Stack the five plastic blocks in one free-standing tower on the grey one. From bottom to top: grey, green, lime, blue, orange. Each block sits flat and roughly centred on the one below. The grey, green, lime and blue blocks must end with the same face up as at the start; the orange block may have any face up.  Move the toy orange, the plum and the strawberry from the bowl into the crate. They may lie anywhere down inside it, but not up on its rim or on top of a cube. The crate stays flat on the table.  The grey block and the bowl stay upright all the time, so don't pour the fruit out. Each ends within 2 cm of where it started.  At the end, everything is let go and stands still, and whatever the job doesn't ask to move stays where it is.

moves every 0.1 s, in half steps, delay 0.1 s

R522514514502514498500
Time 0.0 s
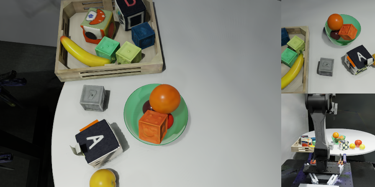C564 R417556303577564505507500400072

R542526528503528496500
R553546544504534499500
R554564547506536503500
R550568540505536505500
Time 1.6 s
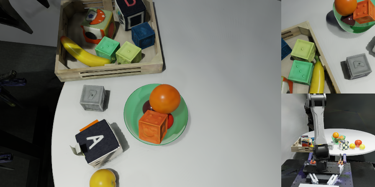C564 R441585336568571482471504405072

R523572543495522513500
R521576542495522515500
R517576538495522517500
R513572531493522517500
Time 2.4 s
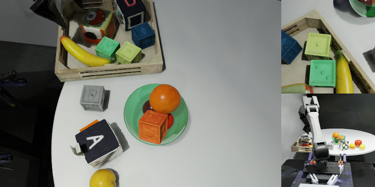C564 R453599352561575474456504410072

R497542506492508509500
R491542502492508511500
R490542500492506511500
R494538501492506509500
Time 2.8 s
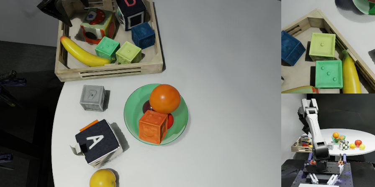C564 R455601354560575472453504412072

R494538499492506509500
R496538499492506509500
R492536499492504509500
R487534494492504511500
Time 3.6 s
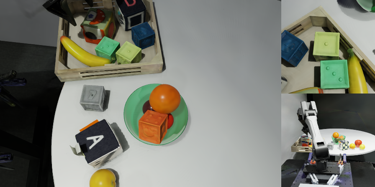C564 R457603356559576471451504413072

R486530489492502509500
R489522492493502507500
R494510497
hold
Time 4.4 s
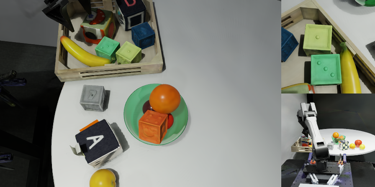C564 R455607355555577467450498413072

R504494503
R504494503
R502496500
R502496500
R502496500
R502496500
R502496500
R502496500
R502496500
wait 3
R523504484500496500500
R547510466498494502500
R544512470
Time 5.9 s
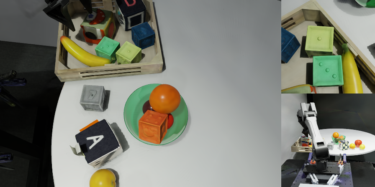C564 R456607355556576467451499413072

R558524464500496502500
R551544467499496506500
R547556474499496508500
R539558477498496510500
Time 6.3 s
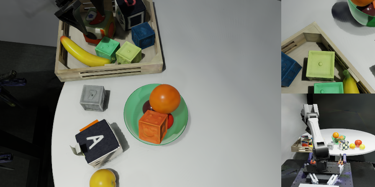C564 R466605349559574467450502414072

R521548484498494510500
R508548487498494512500
R499550492498494512500
R501556496498496510500
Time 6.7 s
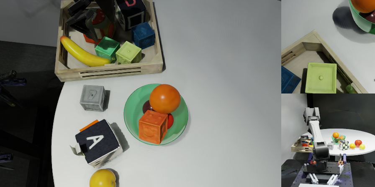C564 R471607347560573467450503414072

R501560494498496510500
R505560493498496510500
R506560491498496510500
R506558491500498510500
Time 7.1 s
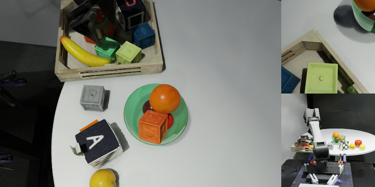C564 R472610346559574467450502413072

R505552493501498508500
R505540497501496506500
R500536498501496506500
R500534500501496506500
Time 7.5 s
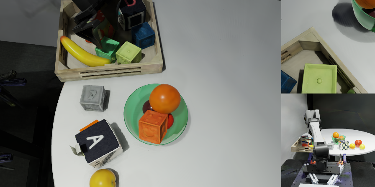C564 R473613345559574467450501414072

R496534497501496508500
R494536497500496510500
R494536497500496510500
R494534497499498508500
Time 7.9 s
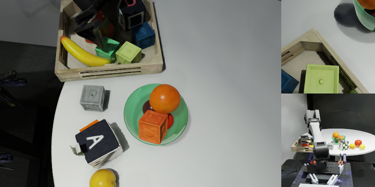C564 R474613346559574468450502413072

R492526497499498508500
R494512497
hold
R498494498
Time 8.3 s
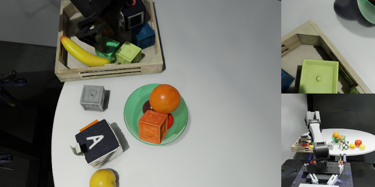C564 R473618345557576468451500413072

R500494498
R500496500
hold
hold
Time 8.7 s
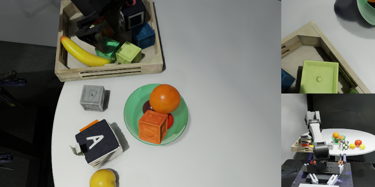C564 R473616345557576469452500413072

R496506497
R496506499
R498504500
R498504500
R498504500
R498504500
R498504500
R498504500
R498504500
R498504498
hold
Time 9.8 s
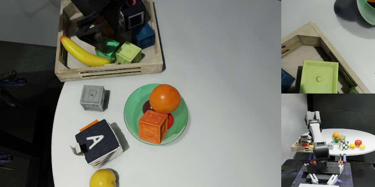C564 R473617345557576468452500413072

hold
R502496500
R504496501
R504496501
R504494501
R504496501
R504500501
R504508501
R504512501
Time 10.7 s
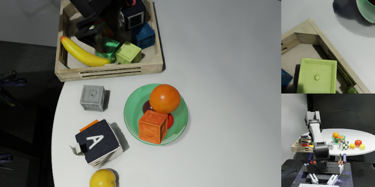C564 R473618345556576468452499413072

R502514500
R504514501
R506514503
R506514503
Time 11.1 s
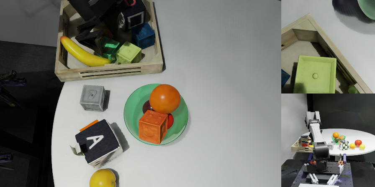C564 R472620345556577468452499413072

R506514503
R504510501
R506502501
R504502501
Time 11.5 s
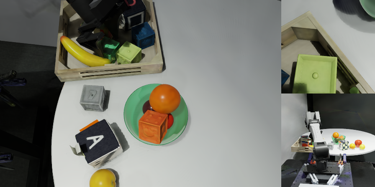C564 R472622345556577468452499413072

R504502501
hold
hold
hold
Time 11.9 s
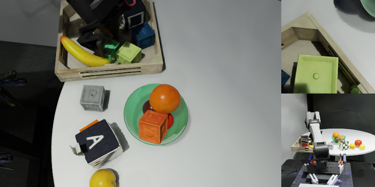C564 R473623345556576468452499413072

R502498500500500498460
R502498500500500498460
R500498500500500500460
R498498500500500500460
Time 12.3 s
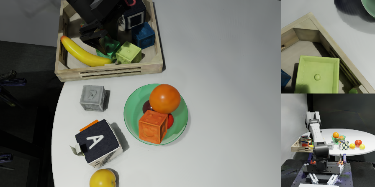C564 R473623345557576468451500413050

R498498500500500500460
R498498500500500500460
hold
hold
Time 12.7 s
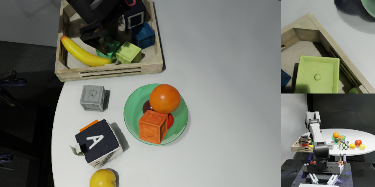C564 R473623345557576468451500413049

hold
hold
R503476507501500496490
R506454513503500494490
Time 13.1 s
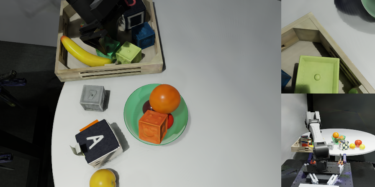C564 R473623345557576468451500413049

R512426512504500489490
R519396510507500483490
R523374508508496481490
R525352509508492479490
R527338499508480481490
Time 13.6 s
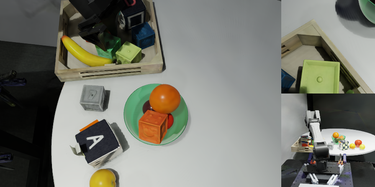C564 R474617346559575469452502412049

R529332485506468481490
R524350458503464482490
R518372438502464480490
R507422430501466486490
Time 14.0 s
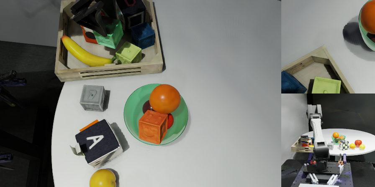C564 R476598341566571477462506408049

R502460435500468490490
R506478458499470492490
R499490463499472496490
R495486460501472496490
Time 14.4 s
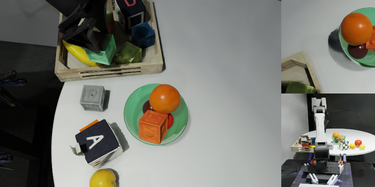C564 R473597327567572483472503404049

R490480455501474496490
R494476444501476494490
R500472445499478492490
R502474454499478492490
